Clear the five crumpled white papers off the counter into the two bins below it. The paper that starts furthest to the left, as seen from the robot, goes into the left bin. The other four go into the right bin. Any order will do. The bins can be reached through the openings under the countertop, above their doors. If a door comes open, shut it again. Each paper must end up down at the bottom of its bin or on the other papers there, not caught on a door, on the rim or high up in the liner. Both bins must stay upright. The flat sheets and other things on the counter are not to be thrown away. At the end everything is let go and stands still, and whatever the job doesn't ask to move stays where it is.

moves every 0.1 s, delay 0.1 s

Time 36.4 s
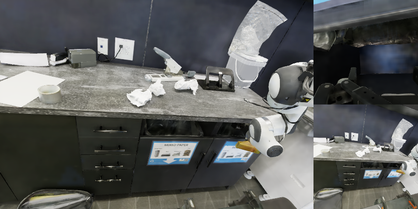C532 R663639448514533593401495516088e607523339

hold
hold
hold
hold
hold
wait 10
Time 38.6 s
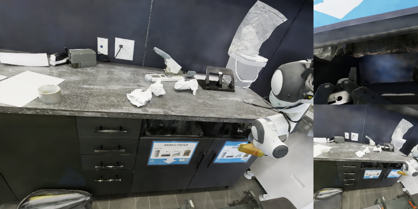C532 R663643440510544589401492515088e607519338

R496487437478499510500
R488471435477500511500
R481458433476500512500
R470441441478502513500
R459430449480503514500
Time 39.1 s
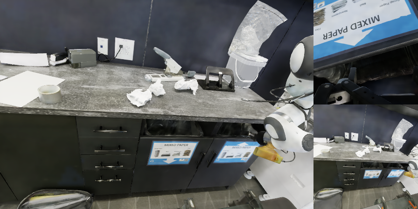C532 R662639418501569572403484516088e607501334

R447422465483504514500
R441420477486505514500
R437421489488506512500
R437425496490507511500
R437431503492508510500
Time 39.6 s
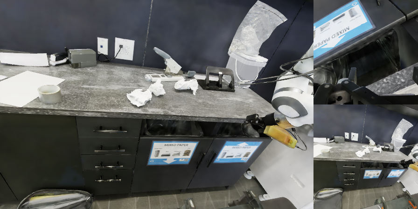C532 R646612409491582556407473525088e599475320

R438436508493509508500
R441444512493509507500
R442449515493509506500
R445456518494510504500
R447461519494511503500
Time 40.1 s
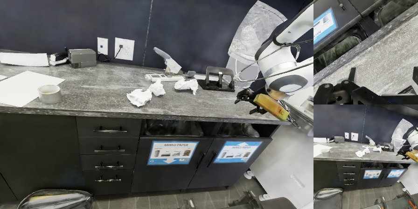C532 R623588415488586549412468535088e589461306

R446466522495511502500
R445469525495511501500
R442473530496512500500
R439475535496513499500
R436480541498513498500
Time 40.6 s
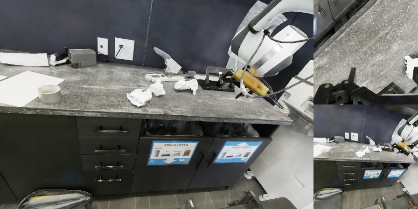C532 R600575423493589544417470547088e580458301

R434486546499513497500e459517517
R437497547500513496500e455524523
R441505547501513495500
R449513545503512494500
R453517544505511493500
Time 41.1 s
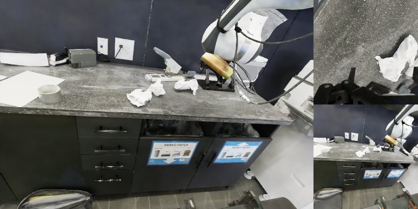C532 R574569435500589546424470558088e568461303

R459519542507509493500
R462519541508508493500
R467519538509508494500
R470519536509507494500
R473518533510506495500
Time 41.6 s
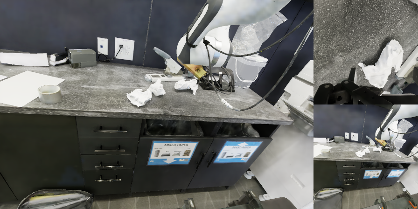C532 R559574444508586551428469563088e554470308

R474518531510505496500
R476518529510505496500
R477518527510505497500
R483513522508503497500
R488509518506502498500
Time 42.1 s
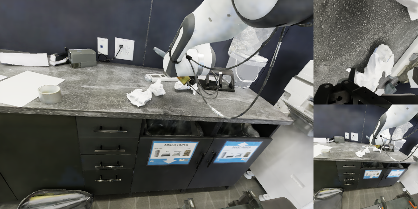C532 R549581451514579559431465563088e543480311

R494504515503502498500
R497501513
R497499511
R496501509
R495503507
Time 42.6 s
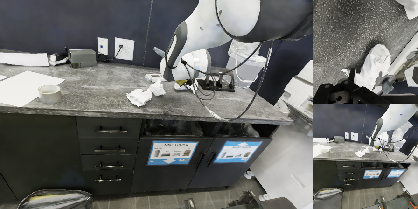C532 R548581454516577562431463563088e539484312

R496504504
R498503502
hold
hold
R502499499
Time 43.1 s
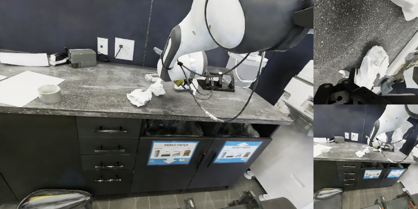C532 R546582455517577562431464563088e537487312

R501499499
hold
hold
hold
hold
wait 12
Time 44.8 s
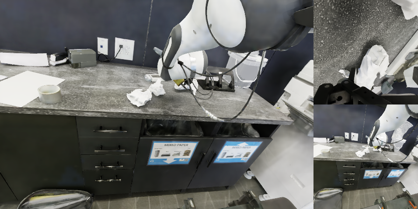C532 R547582455517577562432464564088e538487313

hold
hold
R507508507500498500500
R512515516
R514523524
R512526532502498499500
